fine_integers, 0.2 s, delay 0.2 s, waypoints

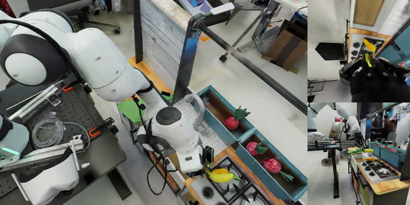R 565 -491 145, 24 -48 -85, 95 28 11, 14. Camera 306 -534 970, 27 42 -87, 84 -55 -1
56467,-49075,14518,15976,20722,-3260,1448

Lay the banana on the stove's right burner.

60632,-58676,12121,15609,20873,-3619,3
